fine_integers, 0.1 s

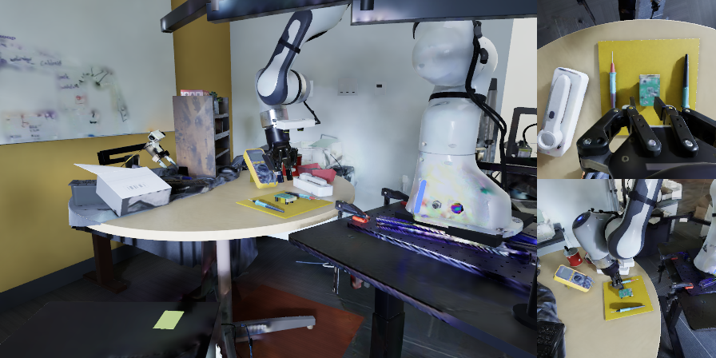R 465 67 77, -21 -5 -98, -7 100 -4, 36. Camera -335 761 304, 77 -60 -21, -62 -79 -1
46512,6688,7712,894,-29235,694,3634

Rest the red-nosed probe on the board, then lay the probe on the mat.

47006,4035,7504,1052,-28189,192,3583
